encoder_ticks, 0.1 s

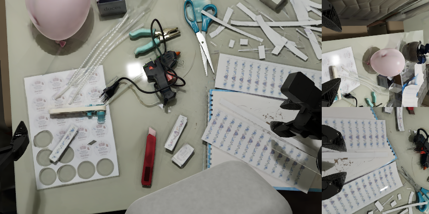R joints 17 -43 3 -145 23 78 68, 304 -276 91, 26 27 -93, 75 -66 2, 43. L joints 19 11 29 -153 -15 75 -56, 375 343 202, 77 -21 -60, -27 -96 0, 92. Camera 140 35 1111, 22 -3 -98, -16 -99 0
2244,1558,2078,399,2313,2939,2820,43,2268,2172,2378,304,1881,2896,1410,92

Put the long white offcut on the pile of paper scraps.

2233,1545,2098,408,2312,2937,2824,40,2268,2172,2378,304,1881,2896,1410,92
